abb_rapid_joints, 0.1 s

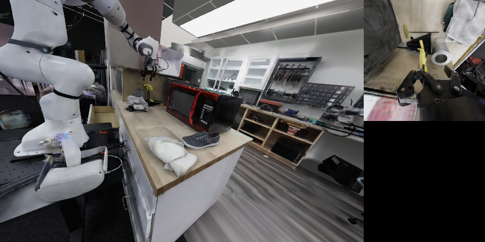R joints 72 4 -43 -112 30 128 -84, 379 -517 258, 43 -8 -90, -8 99 -12, 67. Camera -663 -128 317, 69 -62 -36, -60 -78 19
MoveAbsJ [72.2,4.4,-43.0,-111.9,29.8,128.1,-83.6], vmax, fine, tool0;
g_MoveTo 67.3;

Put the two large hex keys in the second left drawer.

MoveAbsJ [62.0,15.1,-38.2,-97.3,37.4,117.7,-88.1], vmax, fine, tool0;
g_MoveTo 67.7;
